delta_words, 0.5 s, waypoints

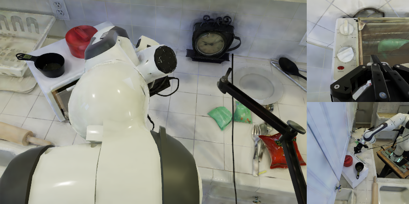R -112 668 636, -41 71 57, -81 -1 -58, 0. Camera 840, 0 80 59, 100 0 0

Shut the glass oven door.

R left 14 up 5 away 27 tipaway 1 cw 1 tipright 1 close 1
